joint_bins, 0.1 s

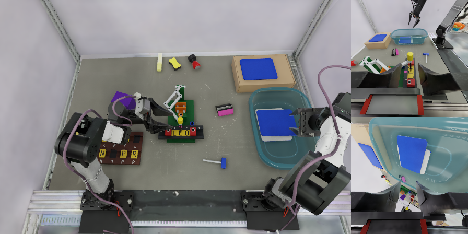R joints -38 73 56 -48 -18 56, 267 -409 147, 50 0 -86, -86 -1 -50, 49. L joints -15 101 30 82 75 -10, 275 63 157, 1 -100 5, -100 -1 -1, 52. Camera -167 8 959, 49 4 -87, 1 -100 -4

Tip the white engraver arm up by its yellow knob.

128 128 128 128 128 128 140 128 128 128 129 128 128 142
